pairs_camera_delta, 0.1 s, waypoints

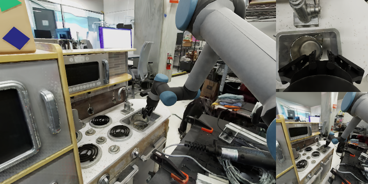R 60 155 923, -26 81 53, 69 -23 69, 43. Camera 473, 3 -94 -35

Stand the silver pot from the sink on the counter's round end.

position x=-3 y=+6 z=+4 rotation rx=+0.4 ry=-0.1 rz=-0.2 grip=-1
